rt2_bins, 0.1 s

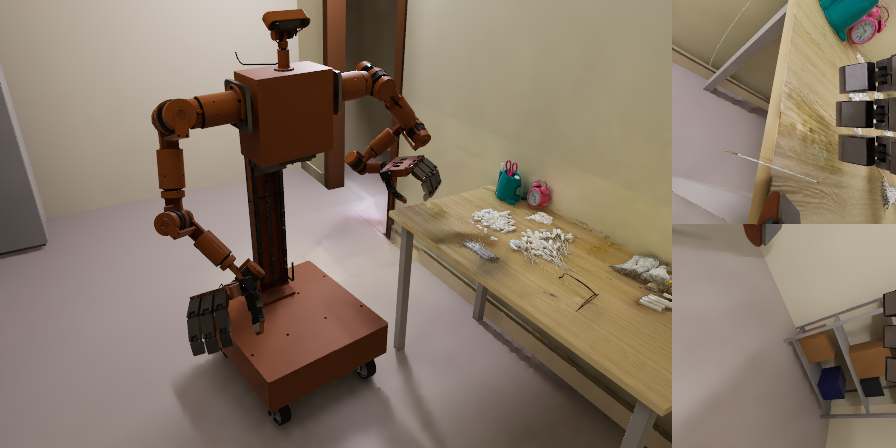R 505 -447 16, 58 15 -80, -16 98 6, 114, tips -129 -30 147, -226 -162 111, -205 -196 107, -176 -221 95. L 150 526 39, 18 14 -97, 51 84 21, 69, tips -134 55 132, -163 133 125, -138 161 125, -111 184 113. Base. Camera 1589 -907 987, -72 51 -47, 58 81 0

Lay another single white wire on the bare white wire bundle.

0 128 128 128 128 128 128 0 128 128 128 128 128 128 128 128 128 128 128 128 127 128 128 127 127 127 215 128 136 121 164 94 121 163 92 121 161 92 121 128 128 128
